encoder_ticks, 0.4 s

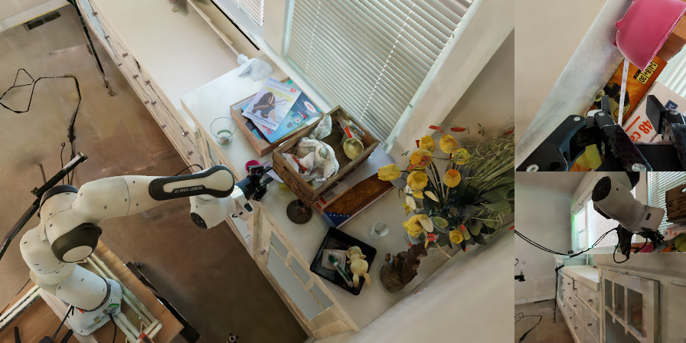R joints 16 12 -36 -111 125 160 -66, 717 -239 45, 93 -7 -37, 35 49 80, 42. Camera 239 -595 1245, 34 29 -89, 66 -75 0
2235,2189,1634,790,3470,3867,1299,42

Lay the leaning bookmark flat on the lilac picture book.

2227,2217,1636,813,3468,3848,1324,38
